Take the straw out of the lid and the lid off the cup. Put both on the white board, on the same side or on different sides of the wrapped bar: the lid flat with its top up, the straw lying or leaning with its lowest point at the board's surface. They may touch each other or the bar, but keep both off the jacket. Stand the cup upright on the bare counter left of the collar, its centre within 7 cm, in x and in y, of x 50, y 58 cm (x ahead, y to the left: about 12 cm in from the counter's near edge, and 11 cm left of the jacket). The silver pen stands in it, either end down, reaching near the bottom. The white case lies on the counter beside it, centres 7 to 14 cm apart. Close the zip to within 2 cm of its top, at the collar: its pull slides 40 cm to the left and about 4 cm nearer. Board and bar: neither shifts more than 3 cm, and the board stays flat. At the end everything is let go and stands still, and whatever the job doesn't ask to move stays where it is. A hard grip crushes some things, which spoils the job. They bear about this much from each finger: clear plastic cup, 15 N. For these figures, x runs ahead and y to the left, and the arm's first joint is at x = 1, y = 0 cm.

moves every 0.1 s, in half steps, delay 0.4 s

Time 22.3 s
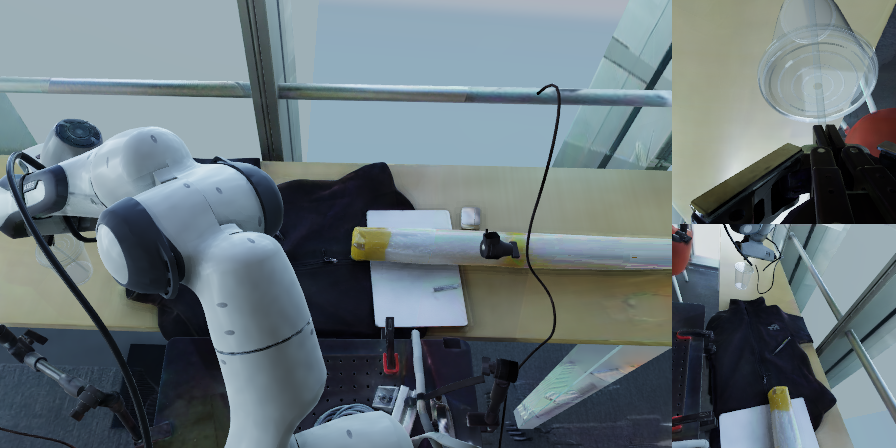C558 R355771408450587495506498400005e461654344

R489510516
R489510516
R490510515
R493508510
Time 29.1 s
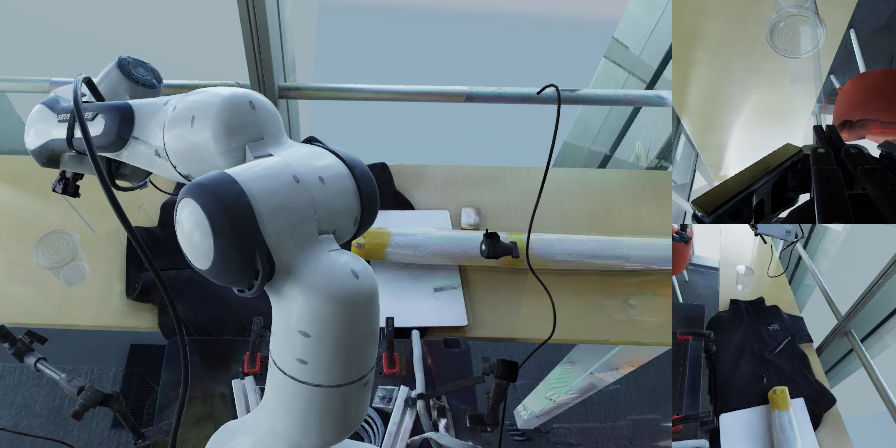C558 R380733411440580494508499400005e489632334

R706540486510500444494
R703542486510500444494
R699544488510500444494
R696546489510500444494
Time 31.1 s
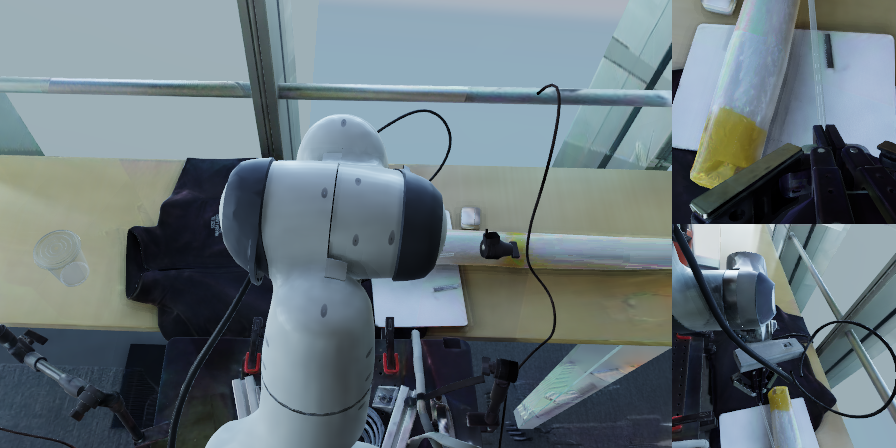C558 R528783400557581516519506402005e502631332

R482562529508496503494
R483548527506496502494
R484532526506496502494
R484524523506496502494
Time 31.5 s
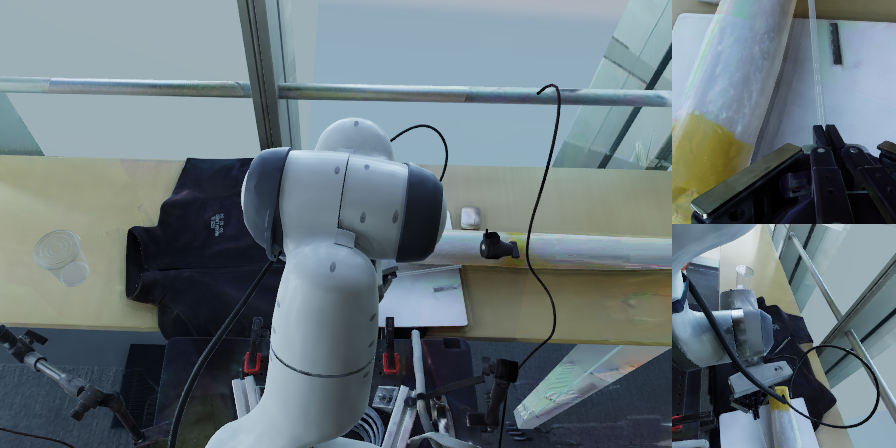C558 R532799400558579519520508402005e504641342

R485518521506496502517
R485514518506496502517
R485514518506496502516
R483514517506496502507
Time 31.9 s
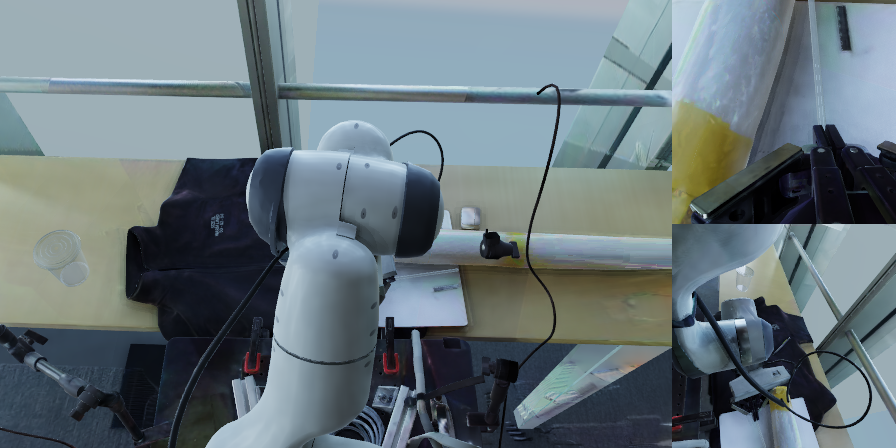C558 R532804401558579519520508402005e505646346

R485514514
R489512509
R494508505
R499504502
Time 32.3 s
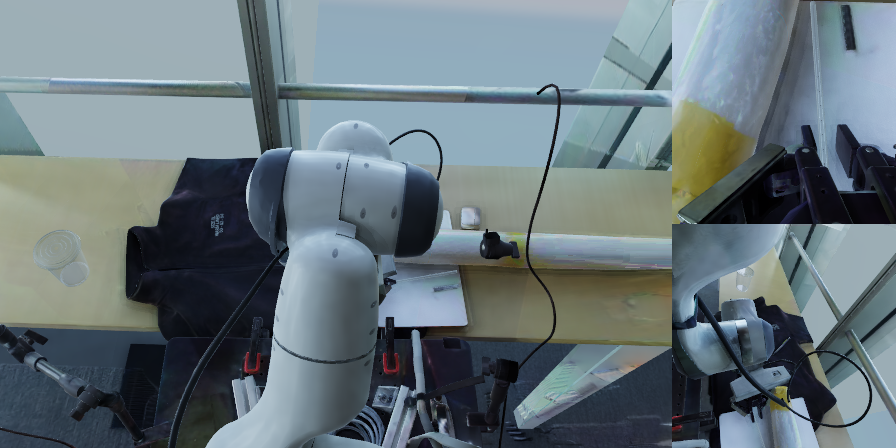C558 R532804402558579520521510403022e504646347

hold
hold
hold
R497498498
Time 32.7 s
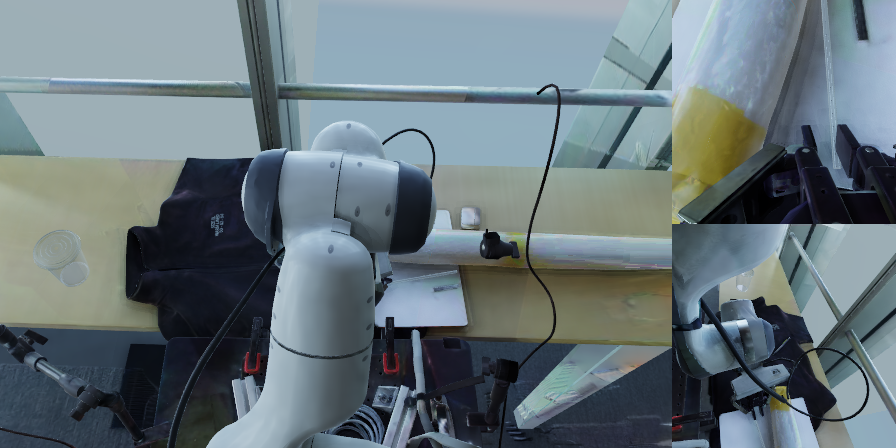C558 R530806404558579522522511403022e503648348

hold
hold
hold
R501496498
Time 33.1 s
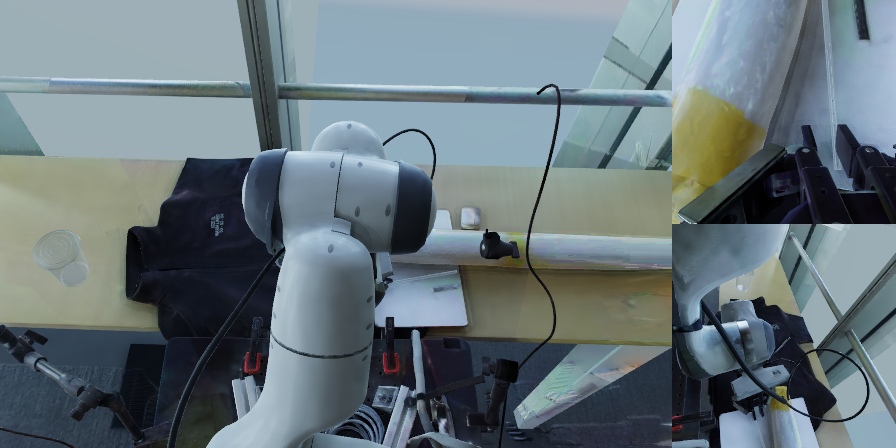C558 R530806404557579522522511403022e503648348

R501496498
R501496498
R501496498
R501496498
R501496498
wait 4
R498500496
R498500496
R495488497498500503500
R491476499
R472448505492504519500
R451426507488508531500
R424420518483510549500
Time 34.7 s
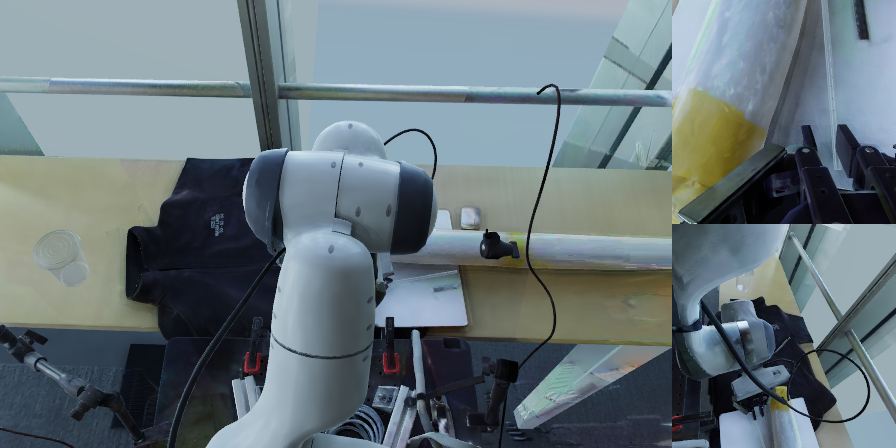C558 R530806404557579522522512403022e503647347

R438436515487508540500
R432450516483508545500
R444474507486506534500
R425492516482508543506
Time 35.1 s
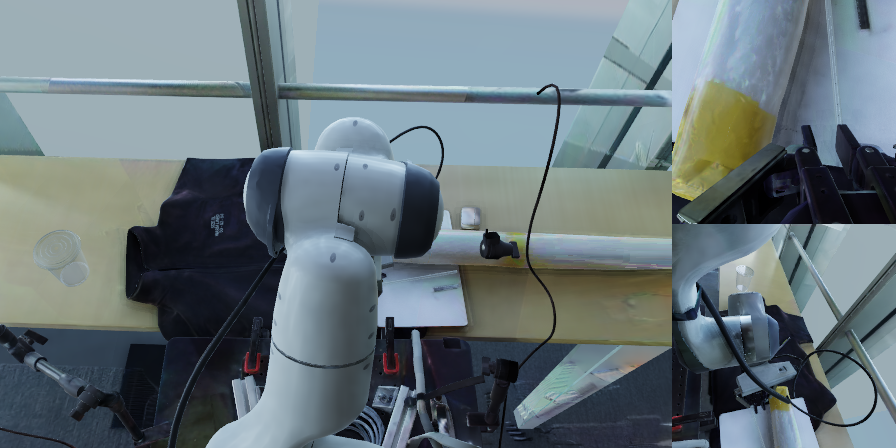C558 R525800405548586518518510402022e505643344

R411502526480508552506
R414516532482508551505
R425528538486506544500
R447540531488504531500
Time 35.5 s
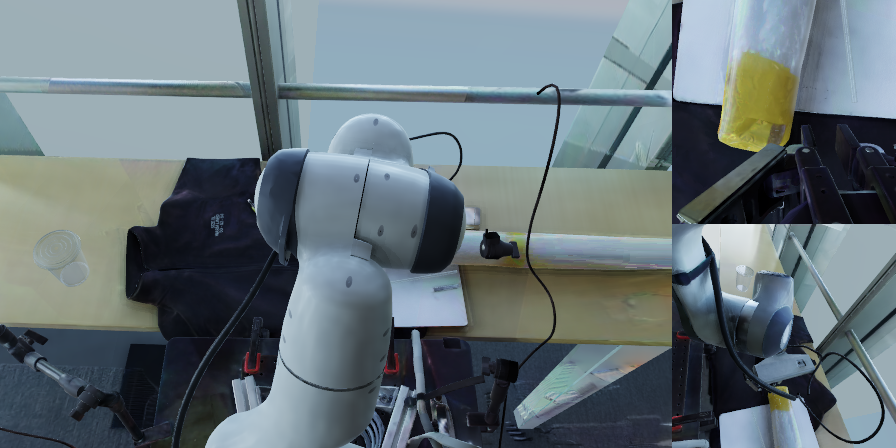C558 R516792409530595510512507401023e509637338

R458544525489504522500
R470538515491504513500
R479530509491502509500
R484524506492502504500
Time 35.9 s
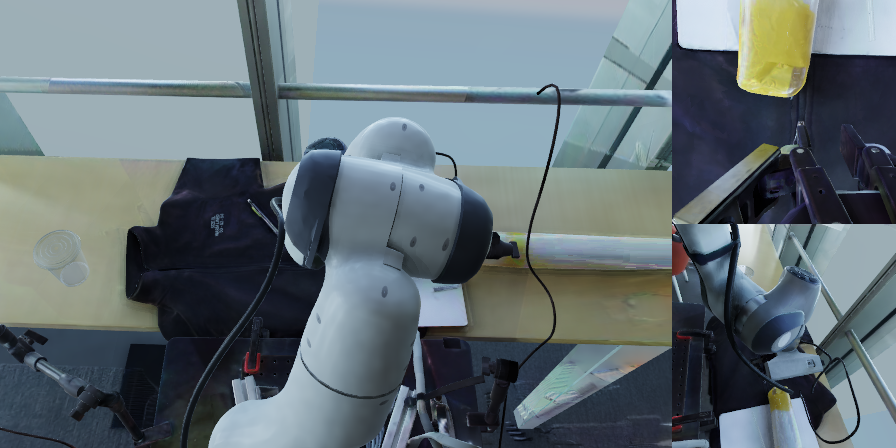C558 R505790413508600504508504400029e516638336

R488520504492502504500
R489518502492502504500
R489518502493502503500
R490516503493500503500
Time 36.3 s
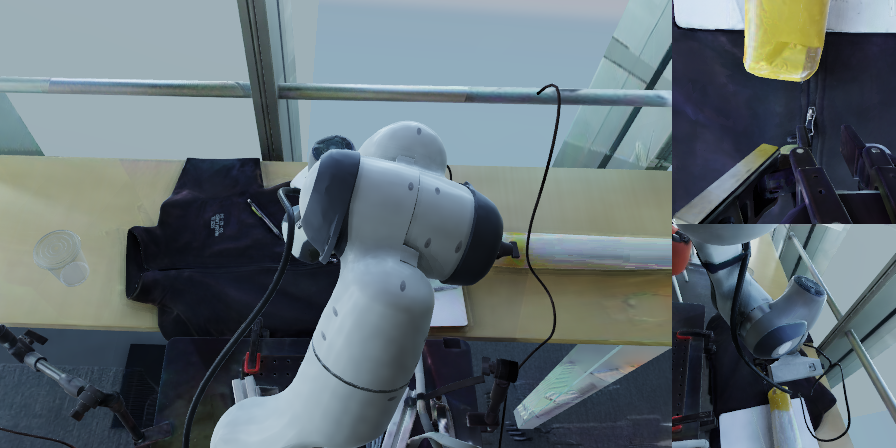C558 R502793415501600503507503400029e519642338

R493512503
R496508502
hold
hold
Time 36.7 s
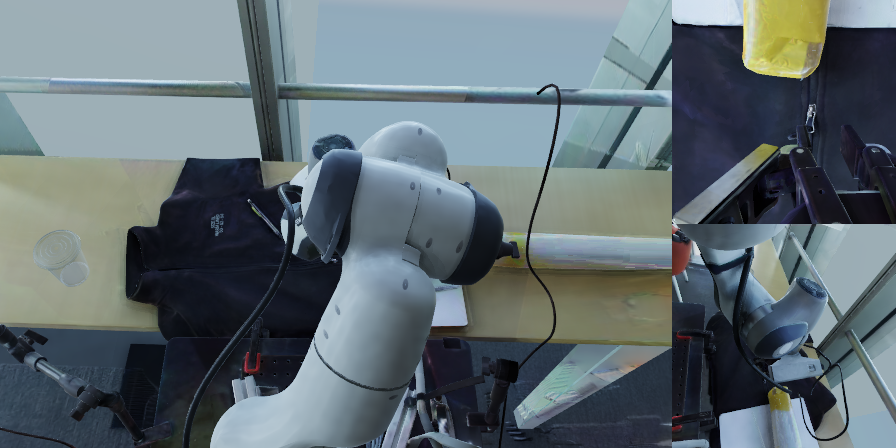C558 R501794415500600501506501400029e520643339

R501496498
R501496498
R501496498
R501496498
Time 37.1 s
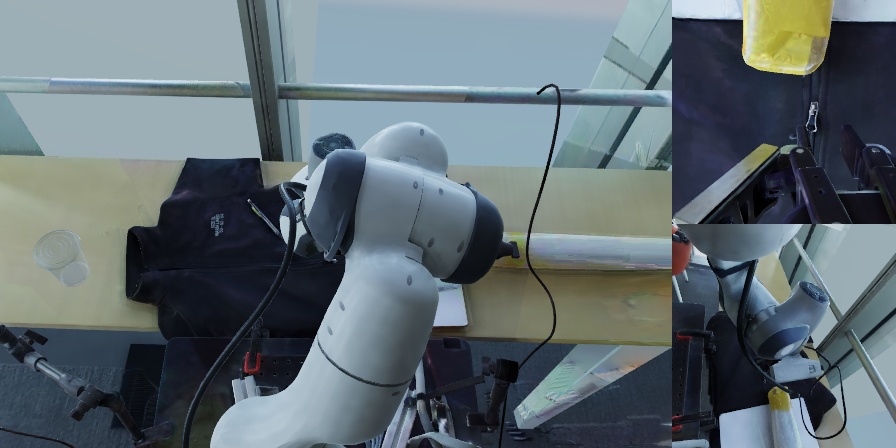C558 R500795416499600500506500400029e521645341

R501496498
R501496498
R501496498
R501496498
R501512498
R504526498
R504554498
R504582501
R502588504503500500495
R499586512504500501495
R497572515507502500500
R497558518507502500500
R498540516506502499476
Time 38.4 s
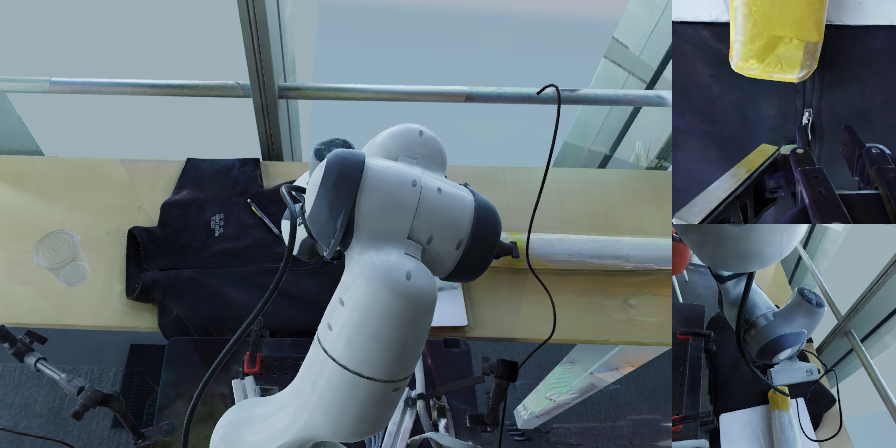C558 R501800414500600498507498400028e521647342

R498528516506502499476
R500520514506502499479
R501522506506502499489
R501520506
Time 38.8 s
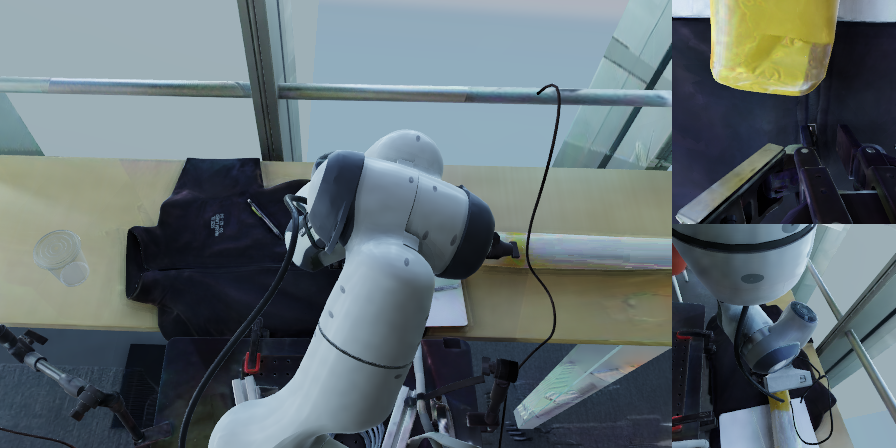C558 R501808414499600497507497400022e521653346

R501520506
R499520504
R499514504
R499508504
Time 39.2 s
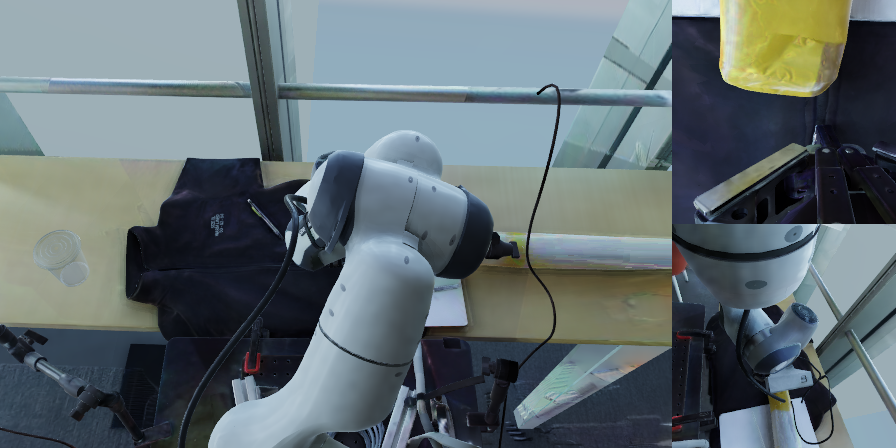C558 R501809415499600498507498400000e521654347

R499502504
hold
hold
hold
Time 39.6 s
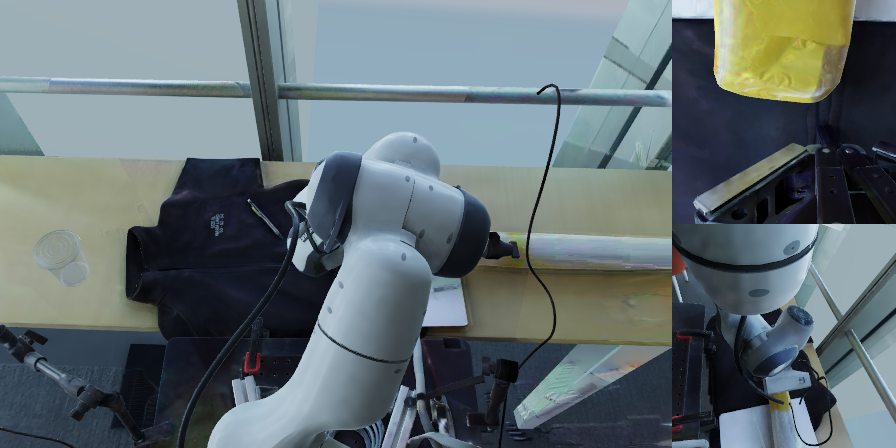C558 R501811415500600500506500400000e520655348

hold
hold
hold
R500500497500500500526
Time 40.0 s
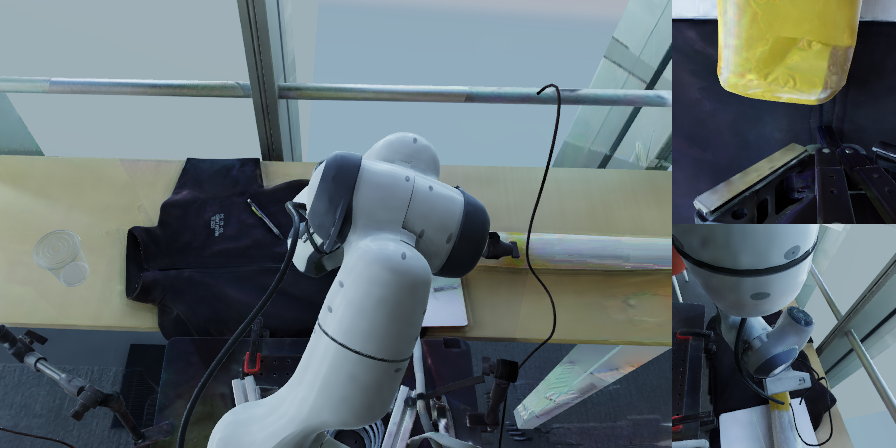C558 R501811416500600500506500400000e520656348

R500500497500500500526
R500500497498500499523
R501500496498500499514
hold
hold
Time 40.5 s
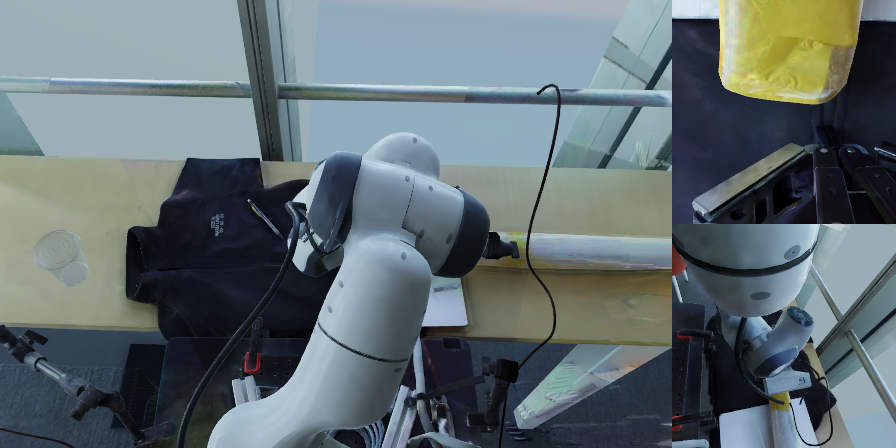C558 R501811416500600501506501400007e520656348

R502498497
hold
hold
hold
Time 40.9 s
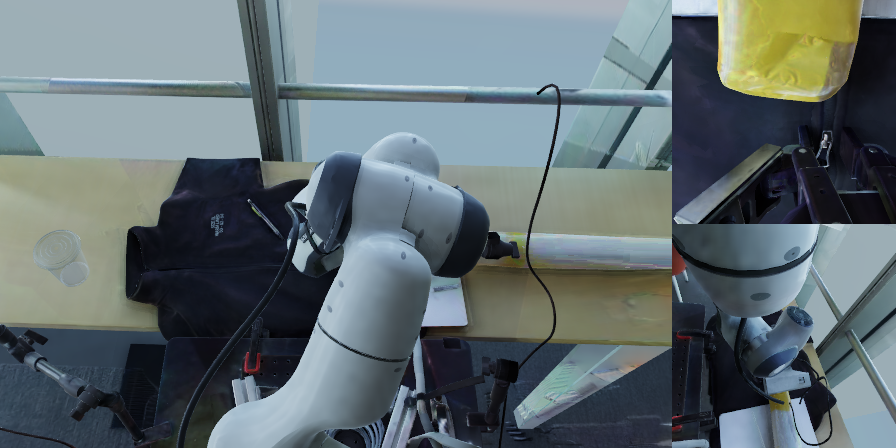C558 R501812416500600500506500400026e520656348

hold
hold
R501496498
hold
hold
hold
R502496501
R502496501
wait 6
R497506498
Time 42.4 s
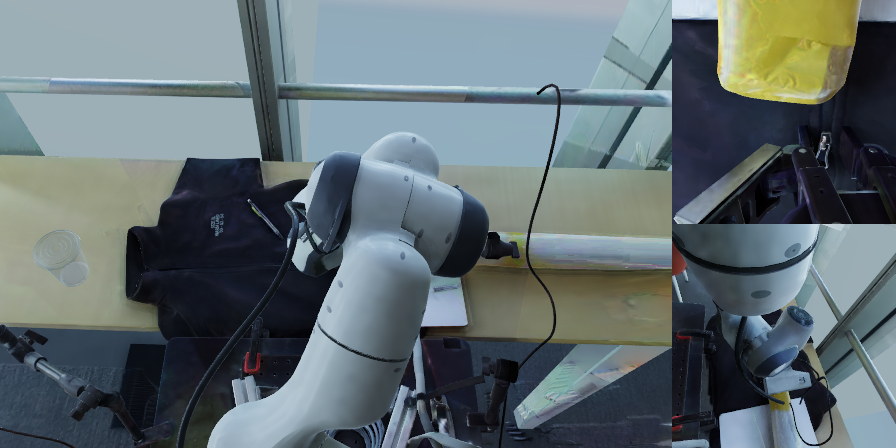C558 R501811416500600500506500400026e520656348

R494512498
R494512498
R497512498
R498512499500500500474
R501512498500500500474
R500512500499500502476
R500510500500500503487
R500510500500500503487
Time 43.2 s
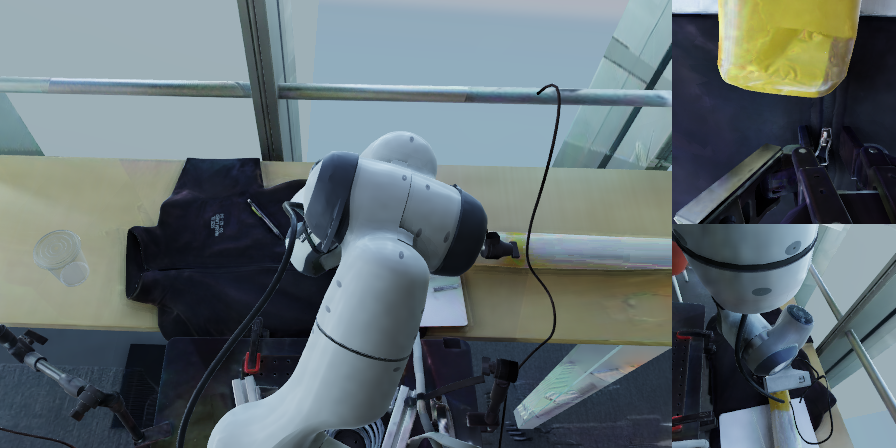C558 R500811416500600500506500400024e519656349

R500510500500500503487
R500508500
R500506500
hold
